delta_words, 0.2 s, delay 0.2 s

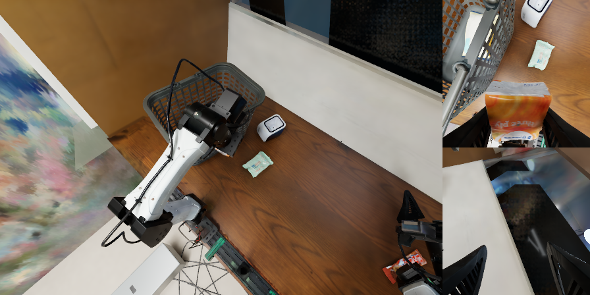R 499 454 146, -9 -29 95, 23 -94 -27, 72. L 21 523 339, 20 90 39, 86 3 -51, 53. Camera 819, 0 85 52, 100 0 0

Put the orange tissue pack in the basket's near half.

R right 0 tipaway 0 close 1 L left 45 up 58 away 60 tipaway 9 cw 4 tipleft 6 close 5
